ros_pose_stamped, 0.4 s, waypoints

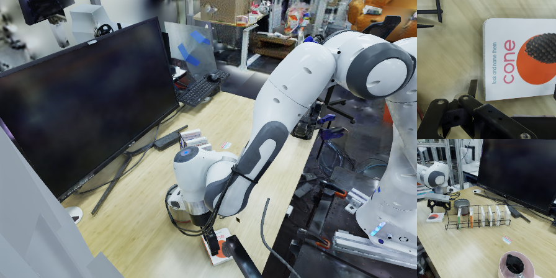R 427 358 16, -24 3 -97, -78 58 21, 84. Camera 189 731 798, 42 -65 -63, -84 -55 0
pose: {position: {x: 0.4273, y: 0.3577, z: 0.0164}, orientation: {x: 0.451, y: -0.884, z: -0.068, w: 0.102}}
gripper: {position: 0.0844}

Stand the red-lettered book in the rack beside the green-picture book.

pose: {position: {x: 0.3956, y: 0.3727, z: 0.0119}, orientation: {x: 0.572, y: -0.815, z: -0.069, w: 0.070}}
gripper: {position: 0.0842}
